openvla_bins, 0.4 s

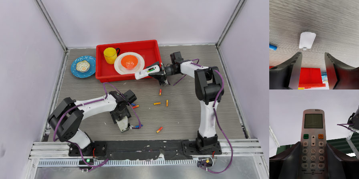R 85 -101 949, -98 21 3, 17 85 -51, 47. L -101 117 987, -6 37 93, -91 35 -20, 46. Camera 947, -4 -50 -86

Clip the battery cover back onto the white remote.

128 128 128 128 128 128 104 130 131 129 147 132 148 135
